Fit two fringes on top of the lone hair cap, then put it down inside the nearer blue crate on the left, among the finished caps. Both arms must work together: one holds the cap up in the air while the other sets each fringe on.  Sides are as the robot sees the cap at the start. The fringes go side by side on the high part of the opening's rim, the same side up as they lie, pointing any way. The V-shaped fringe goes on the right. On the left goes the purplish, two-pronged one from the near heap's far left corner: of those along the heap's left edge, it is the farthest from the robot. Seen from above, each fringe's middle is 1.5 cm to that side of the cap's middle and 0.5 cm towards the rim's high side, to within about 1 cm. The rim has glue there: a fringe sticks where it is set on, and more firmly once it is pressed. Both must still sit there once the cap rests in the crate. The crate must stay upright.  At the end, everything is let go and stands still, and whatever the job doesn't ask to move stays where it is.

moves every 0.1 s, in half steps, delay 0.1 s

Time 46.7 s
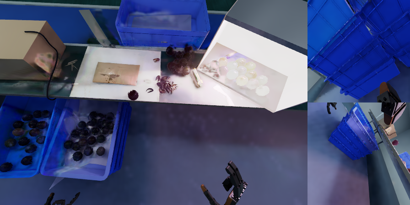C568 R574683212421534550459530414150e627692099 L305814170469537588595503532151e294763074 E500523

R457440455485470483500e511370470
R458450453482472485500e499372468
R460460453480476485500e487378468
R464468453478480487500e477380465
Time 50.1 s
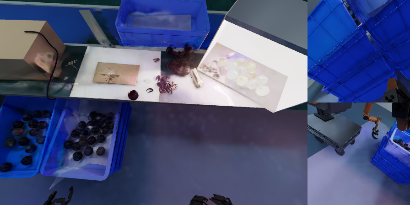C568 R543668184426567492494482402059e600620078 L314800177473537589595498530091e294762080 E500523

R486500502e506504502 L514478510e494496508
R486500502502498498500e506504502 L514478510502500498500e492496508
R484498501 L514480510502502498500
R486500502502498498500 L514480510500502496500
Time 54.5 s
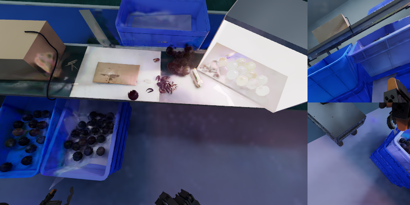C568 R509667188443582494505496400059e586614092 L346746190489541590595479522091e298748112 E500523

R486500502500498498500 L512476500
R486500502502496498500 L512476500498502498500e492488512
R486500502502498496500 L512474500e490488512
R486500504 L512476500500502498500
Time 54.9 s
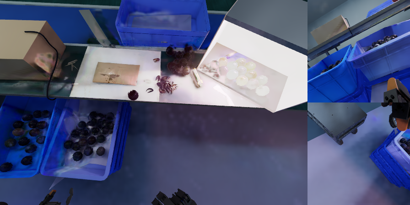C568 R506667189445583494506497400059e584613094 L348740190490542590595478520091e298746115 E500523

R484498502502498498500 L514476500
R484500502 L512476500
R486500502502498498500 L512476500500502498500
R486500502 L512476500
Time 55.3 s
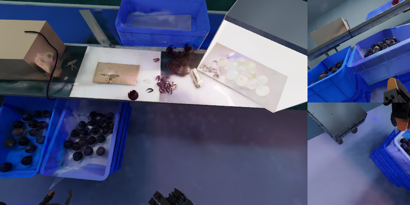C568 R503667189446584495507498400059e581613095 L351735190492542590595477519091e299743118 E500523

R486500502502498496500 L512474498498502498500
R486500502 L512474498e494486514
R486500504 L512474500500502498500e492486512
R486500502502498498500 L510476498
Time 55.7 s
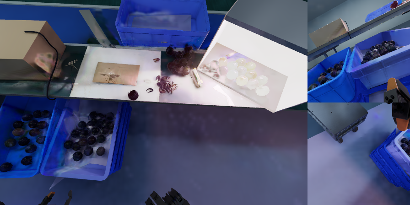C568 R500667190447585495508499400059e578612096 L354730190494543590595475518091e299740121 E500523

R486500502 L510476498498502498500
R486500502500498496500 L512474498
R486500502 L512474498500502498500
R486500502502498498500 L512476498
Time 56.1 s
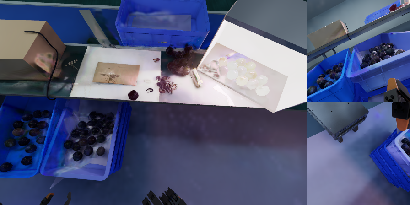C568 R497667190450586495510500400059e576612097 L356724190496544590595474517091e300737124 E500523

R486500502502498498500 L512476498498502498500
R486500502502498498500 L510474496e494484512
R486500502502498496500 L510474496500502498500e492484512
R486500504 L510476498
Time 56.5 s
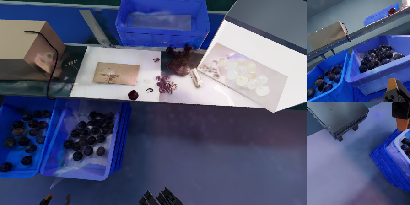C568 R494667191451587496511501401059e573611098 L359719189498545589595473516091e301734127 E500523

R484500502502498498500 L512476498498502498500
R486500502 L512474496
R486500502502498498500 L510474496
R486500502 L510476496500502498500
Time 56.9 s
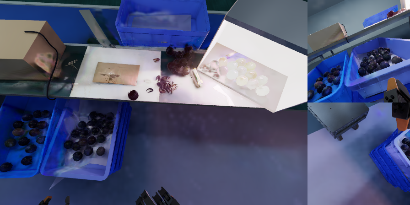C568 R491667191453588496512502401059e571611098 L361713188499546589595472515091e302730129 E500523

R486500502502500496500 L510476496498504498500
R486500502 L510474496
R486498502502498498500 L510474496498502500500
R486500502 L510474494e494482512
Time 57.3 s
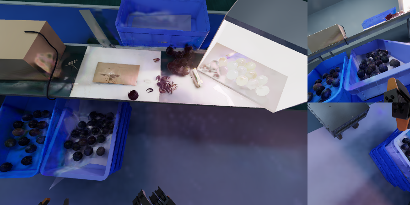C568 R488667191455589497513504401059e568610099 L363708187501548588595472514091e303727132 E500523

R484500502500498498500 L510474494500502498500e492482510
R484500502502498496500 L510476496
R486500502 L510476496498502498500
R486500502500498498500 L508476496
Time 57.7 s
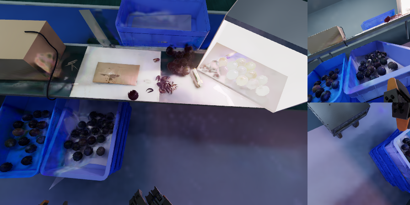C568 R485667192456590498514505401059e565610100 L366703186503548587595471513091e303723134 E500523

R486500504502496496500 L508474494498502500500
R486500504 L510474494498504500500
R486500502 L510474494
R486500502502498498500 L508474494498502498500
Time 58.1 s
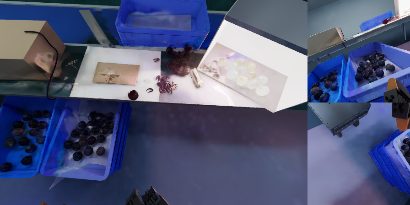C568 R482667192458591498516505401059e563610100 L368697185505550587595471511091e305718137 E500523

R486500502 L510474494
R486500502500498496500 L510474494498502498500
R486500502 L508476494e496480508
R486500502502498498500 L508476494498502500500e494480508
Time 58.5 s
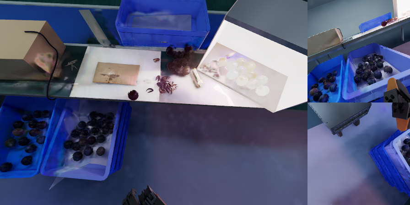C568 R478667193460592498518506402059e560610101 L370691183507551586595470510091e307713139 E500523

R486502502502498498500 L508476494
R486500502502500496500 L508474492498502500500
R486500502 L508474492
R484500502502498498500 L508474492500504498500
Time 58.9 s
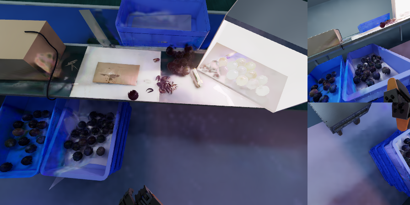C568 R475667193462593500518507402059e557610101 L372686182509552585595470509091e307708140 E500523

R484500502 L508474492
R486500502502498498500 L508474494498502500500
R486500502502498496500 L508476494
R486500502 L508476492498502500500
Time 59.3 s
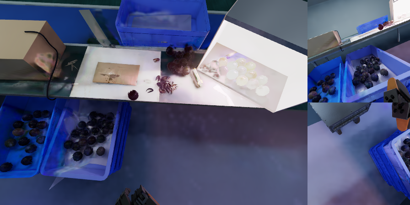C568 R472667194464593500519508402059e555610102 L373681180510553584595469508091e308704142 E500523

R486500502502498498500 L508474492
R486500502 L506474492498502498500e494476506
R486500502502498498500 L506476492496504498500e492476504
R486500502502498496500 L506476492
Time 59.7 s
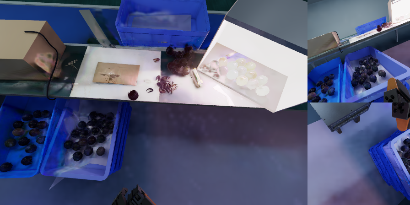C568 R469667194465594501521509403059e553611102 L375676179512555583595469507091e309699143 E500523

R486500502 L506474492
R484500502502498498500 L508474492498502500500
R486500502 L508476492
R486500502502498498500 L506476492498502500500
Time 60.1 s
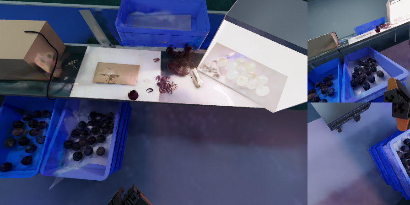C568 R466667195467594502522510403059e550611103 L376670177513556582595469506091e310694143 E500523

R486500502502498496500 L506474490
R486500502 L506474490498502500500
R484500502502498498500 L506474492498504500500
R486500502502496496500 L506474492498504500500
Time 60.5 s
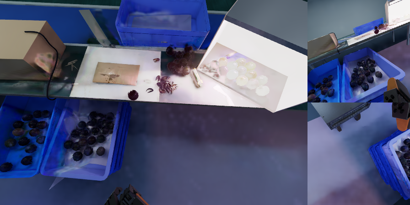C568 R463666195469595503524511403059e548611103 L377665175515558580595469505091e311689144 E500523

R486500502 L504474490
R486500504 L504474490498502500500e496474500
R486502502502498498500 L506476492
R486502502 L504476492496502500500
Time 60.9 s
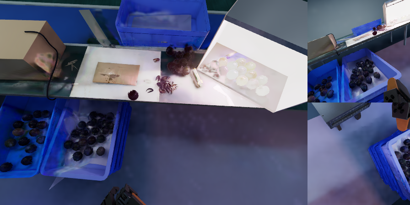C568 R460667196471596503526511404059e545611104 L379658173516559579595469504091e312682144 E500523

R486500502502498496500 L504474490
R486500502 L506474490498502502500
R484498502 L506472490
R484496502500498498500 L504472490498502500500
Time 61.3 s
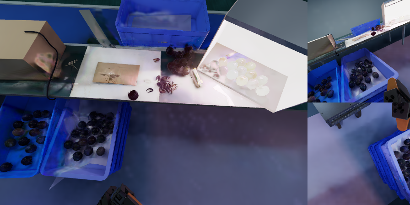C568 R457667196472596504526512404059e543610106 L380654171517561578595470503091e313677144 E500523

R486498502502498496500 L504472490
R486498502 L504472490496502500500
R486498500500498498500 L504474492
R486498500 L504472492498502500500
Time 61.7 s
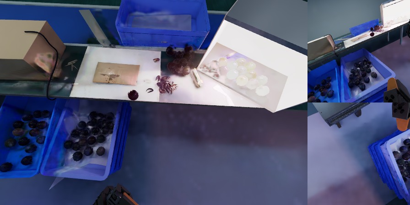C568 R454667196474597505528512405059e539606108 L381649169518563576595470502091e314672144 E500523

R486498502502498498500 L504472490498502500500
R486498502502498496500 L504472490498502502500
R486498502 L504472490498502502500
R486498502500498498500 L504470490496502500500
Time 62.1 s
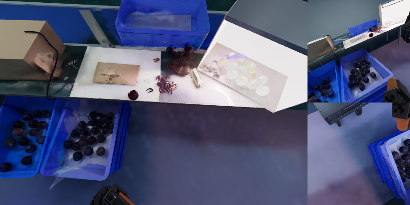C568 R451667197476597506529513405059e536603111 L381643167518564575596471502091e315666144 E500523

R486500502502498496500 L502472490
R486498502 L502472490498502500500
R486498502500498498500 L504474490498504502500
R486498502 L504474490
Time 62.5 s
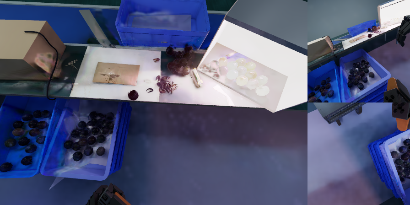C568 R448667197478597507531514406059e532600114 L382638164520566573596471500091e316660144 E500523

R484496502502498498500 L502472490496502500500
R484498500 L502472490
R486498500502498498500 L502472490498502502500
R486498502502498496500 L502472490e492468500
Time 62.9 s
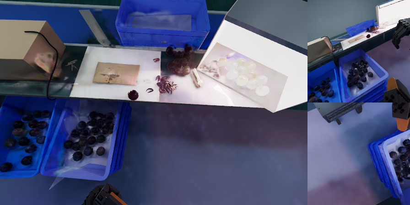C568 R445667198480598509532515407059e529597117 L383632162520567571596472499091e316655143 E500523

R486498502 L502470490496502500500e492470500
R486498502500498498500 L502472490
R486498502500498498500 L502474490498502502500
R486498502502498498500 L502474490
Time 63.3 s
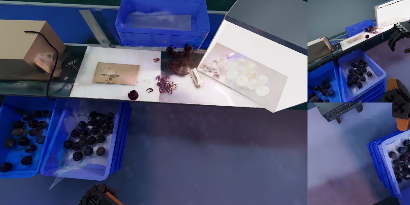C568 R442667198482598509533515407059e526594119 L383627160521569569596473499091e316649143 E500523

R486498502502498496500 L502472490498502502500
R486498502 L502472490496502502500
R486496502500498498500 L502470490
R486498500502498498500 L500472490498502500500
